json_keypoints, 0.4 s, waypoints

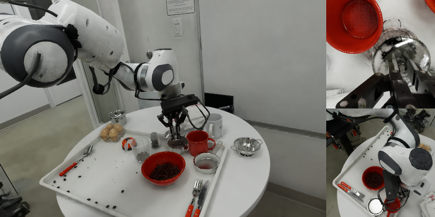R 754 -79 102, 1 -1 -100, -76 64 -1, 15. Camera 120 -516 576, 72 55 -43, 54 -83 -14
{"arm": {"points": [753.2, -77.6, 222.3, 767.3, -90.0, 102.5, 740.6, -67.6, 102.1]}}

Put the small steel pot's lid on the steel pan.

{"arm": {"points": [751.3, -77.4, 231.2, 758.1, -83.9, 111.1, 742.7, -71.0, 111.2]}}
